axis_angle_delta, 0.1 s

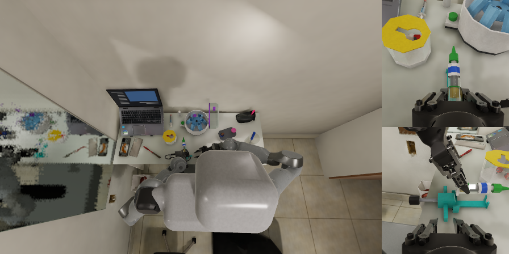R 279 36 42, -11 75 -65, 99 14 0, 32. L 313 119 60, 55 -5 -84, 12 -98 13, 24. Camera 29 41 1296, 36 2 -93, 2 -100 -2

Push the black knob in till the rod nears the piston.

right position: 0.0 0.0 0.0; rotation: 0.74 0.18 -0.65 0.1; gripper: 3.1
left position: 0.3 0.1 -0.5; rotation: 0.74 0.67 -0.01 0.7; gripper: 0.0
